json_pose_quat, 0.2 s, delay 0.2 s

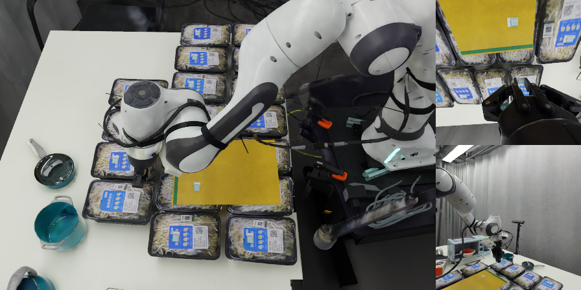R 701 196 134, 15 2 -99, 5 100 3, 25. Camera 485 667 1036, 2 -54 -84, -100 -4 0
{"arm": {"position": [0.701, 0.196, 0.134], "rotation": [0.075, 0.025, 0.997, 0.012], "gripper": 0.025}}

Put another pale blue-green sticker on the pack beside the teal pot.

{"arm": {"position": [0.794, 0.234, 0.113], "rotation": [0.112, 0.004, 0.994, -0.004], "gripper": 0.000}}
